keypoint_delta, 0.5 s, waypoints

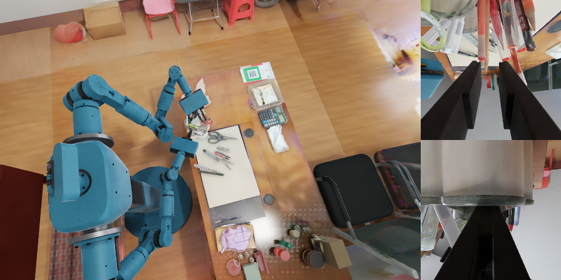R -114 1265 457, 25 37 89, -96 0 27, 0. L -38 1191 513, 46 62 -63, 85 -11 51, 15. Camera 1362, 0 95 31, 100 0 0

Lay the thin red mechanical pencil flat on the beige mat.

R499499500500502500500501500 L497524470513495511523497513
